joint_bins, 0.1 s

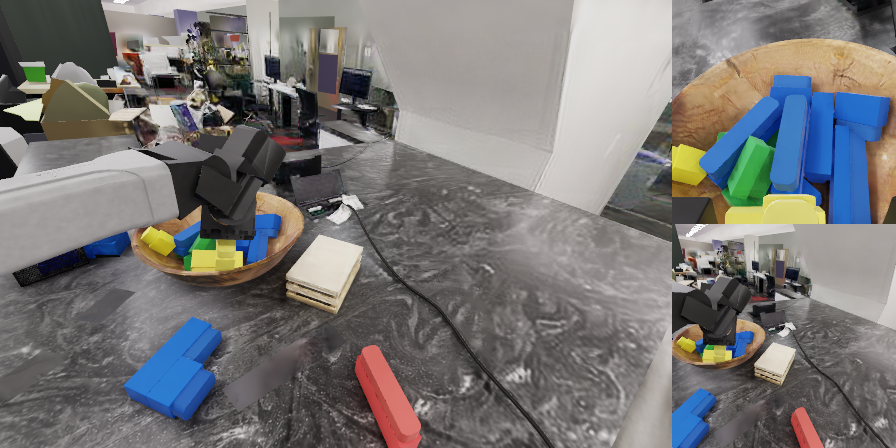R joints -1 145 144 -46 -45 -26, 596 95 138, 49 70 -52, 74 -65 -17, 28. Camera 311 -283 444, 75 40 -52, 51 -85 8

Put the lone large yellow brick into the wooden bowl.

128 129 129 128 128 128 0
